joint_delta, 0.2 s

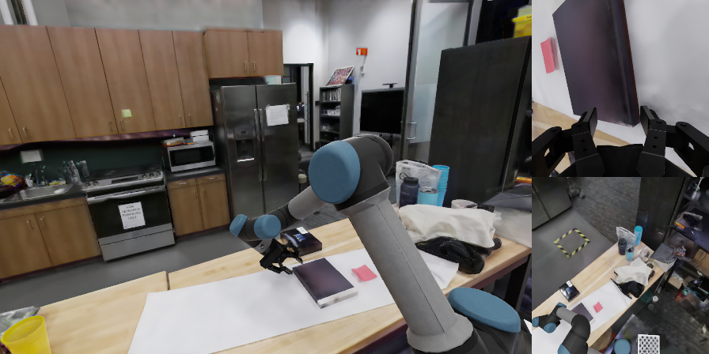R joints -119 -55 95 -105 -126 -140, 271 476 46, 35 -59 -73, -37 63 -68, 50. Camera -549 255 677, 89 34 -30, 34 -94 -6

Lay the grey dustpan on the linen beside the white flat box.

R482461535429561441520
